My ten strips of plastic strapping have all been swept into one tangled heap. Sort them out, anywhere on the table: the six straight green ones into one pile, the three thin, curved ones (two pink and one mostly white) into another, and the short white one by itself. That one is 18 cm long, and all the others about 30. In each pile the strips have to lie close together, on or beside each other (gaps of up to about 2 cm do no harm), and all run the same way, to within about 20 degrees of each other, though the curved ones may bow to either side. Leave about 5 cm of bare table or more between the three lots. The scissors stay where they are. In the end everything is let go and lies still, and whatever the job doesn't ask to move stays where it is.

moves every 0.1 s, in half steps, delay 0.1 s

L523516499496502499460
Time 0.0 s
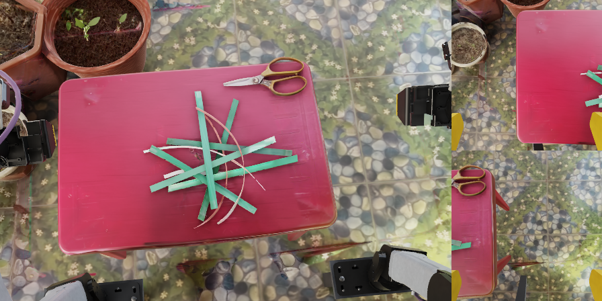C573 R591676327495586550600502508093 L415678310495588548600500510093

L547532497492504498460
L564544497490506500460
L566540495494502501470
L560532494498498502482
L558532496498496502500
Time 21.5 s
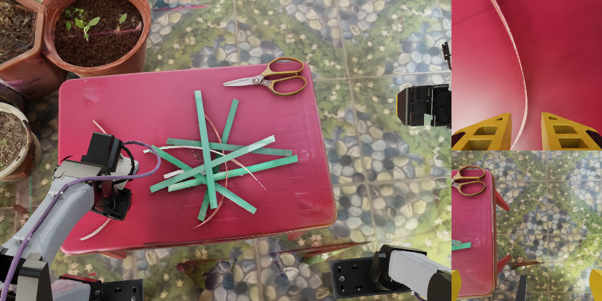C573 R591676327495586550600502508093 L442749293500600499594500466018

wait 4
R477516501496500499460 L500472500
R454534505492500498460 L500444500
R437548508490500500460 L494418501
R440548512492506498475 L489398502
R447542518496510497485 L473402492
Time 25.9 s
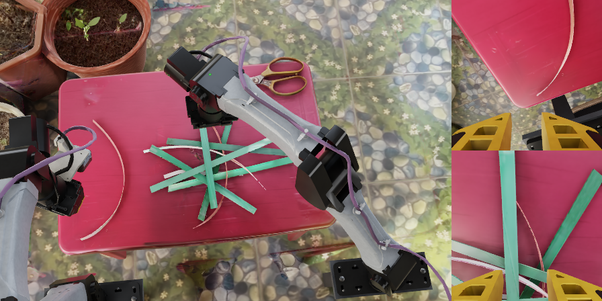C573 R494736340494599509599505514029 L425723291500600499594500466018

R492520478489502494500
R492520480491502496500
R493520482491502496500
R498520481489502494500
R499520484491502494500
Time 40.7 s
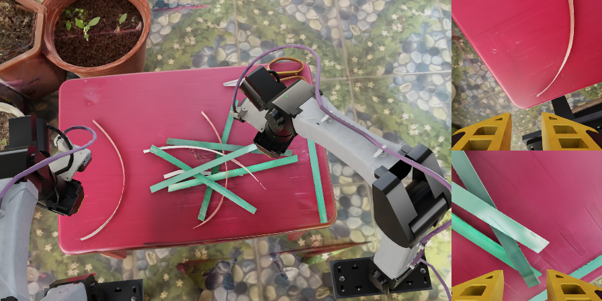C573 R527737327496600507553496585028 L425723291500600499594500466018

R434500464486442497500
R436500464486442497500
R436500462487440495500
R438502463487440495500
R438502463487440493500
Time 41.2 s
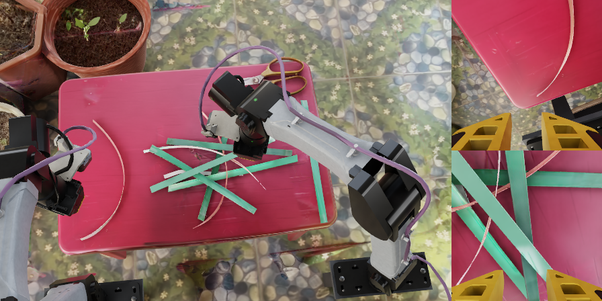C573 R514736325496600505520495598028 L425723291500600499594500466018

R442502462487442493500
R462502468487458493500
R468504467487462493500
R472504468487464491500
R468504469487464493500
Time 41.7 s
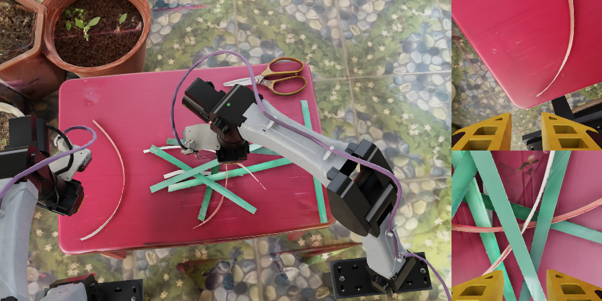C573 R504736323497600504489496599028 L425723291500600499594500466018

R478506469487472493500
R484506470489476494500
R488506471489478494500
R483504472489478494500
R479506471489478494500
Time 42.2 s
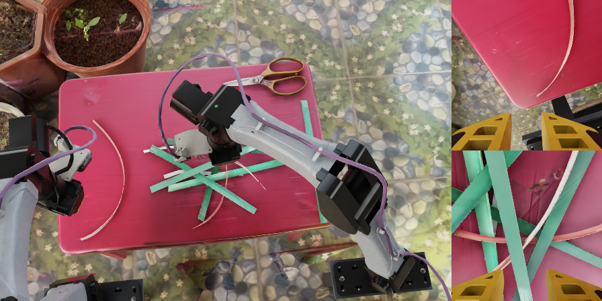C573 R500736322498600504476496597028 L425723291500600499594500466018

R481506474489480494500
R483508472489480492500
R489508473489484492500
R495508474489488492500
R501506476489492494500
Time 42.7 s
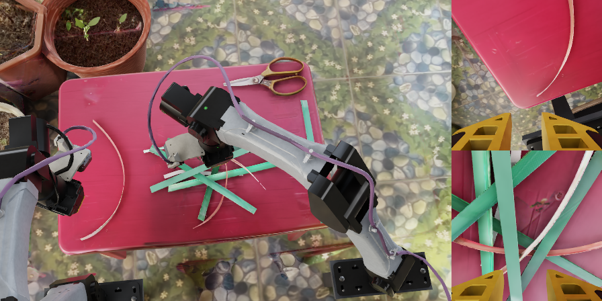C573 R495736321498600503465496594028 L425723291500600499594500466018

R503506476489496494500
R502506478491496494500
R502506478491498494500
R502506480491498496500
R501504484493498496500
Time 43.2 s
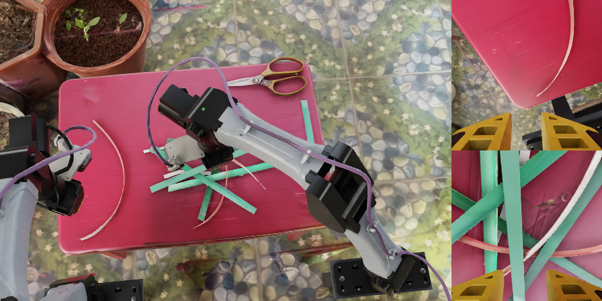C573 R496736320500600502464498593028 L425723291500600499594500466018

R500502490
R497500493
R497500495
R496500497
hold
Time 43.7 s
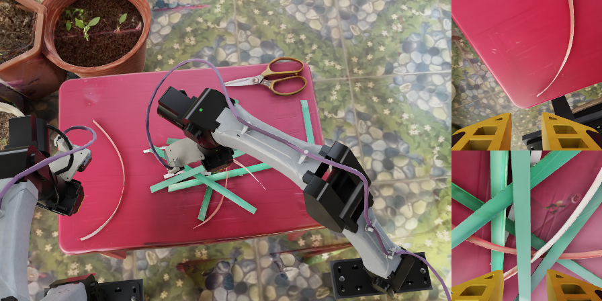C573 R496737318502600499463502593028 L425723291500600499594500466018

hold
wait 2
R496520497
R493536494
R495538495
R493546496
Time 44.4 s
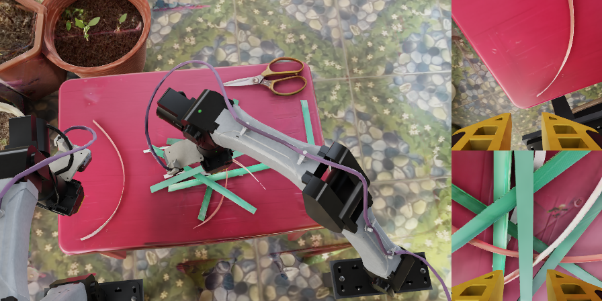C573 R496738317502600498463502593028 L425723291500600499594500466018

R490546500
R487546502503504505500
R487542502503504505500
R489538504503504505500
R491534506503504505500
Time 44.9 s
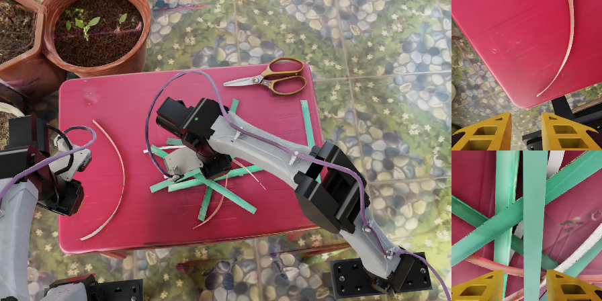C573 R495744316503600497461504592028 L425723291500600499594500466018

R493534507503506505500
R493534505503506505500
R495532505504506503500
R495526505504506503500
R495522505504506503500
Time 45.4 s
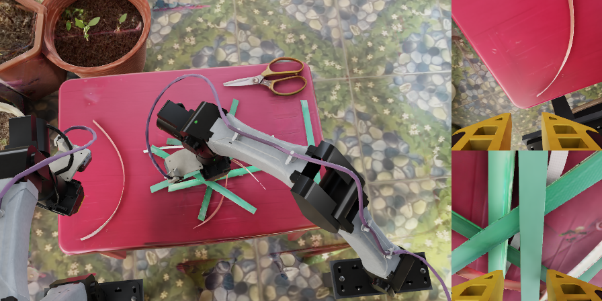C573 R495747316503600498461503592028 L425723291500600499594500466018

R495518505504506503500
R497518504502506502500
R497516504502506502500
R497516504502506502500
R497514504
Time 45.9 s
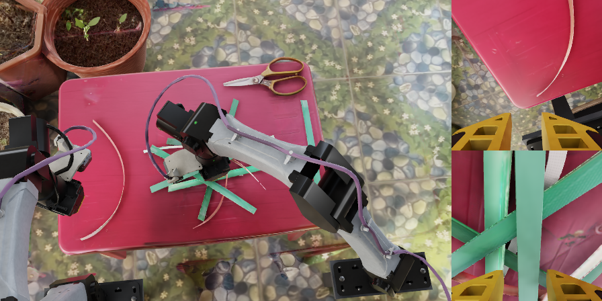C573 R495749316502600498462502592028 L425723291500600499594500466018

R499508504
R499504504
hold
hold
hold
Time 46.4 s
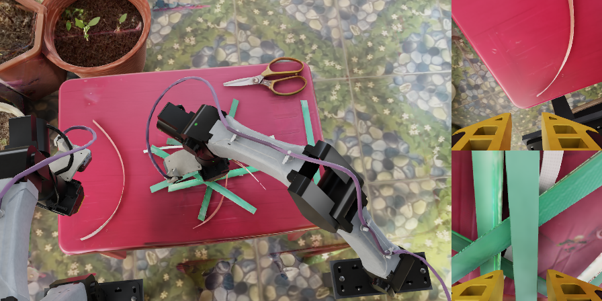C573 R494750316501600499464501593028 L425723291500600499594500466018

hold
R502498498500500500471
R502498498500500500471
R500498500500498500485
R500496500500498500486
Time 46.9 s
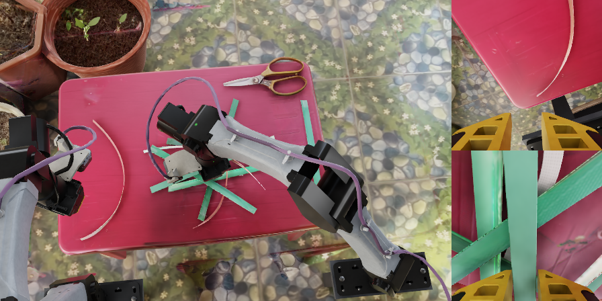C573 R494750316501600499464502593015 L425723291500600499594500466018

R500496500500498500486
R500470500
R500444500
R498420500
R498400500
R505420497
R512446492
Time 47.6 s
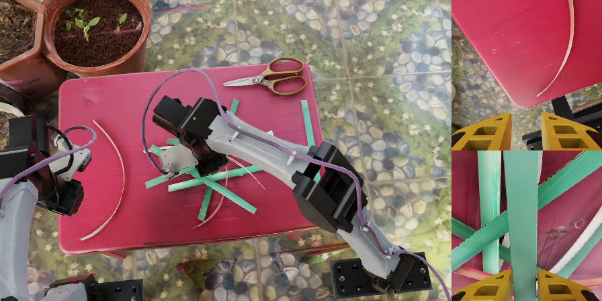C573 R492743317499600500464500593015 L425723291500600499594500466018

R517466489
R512468492
R507468495
R505466497
R502468498
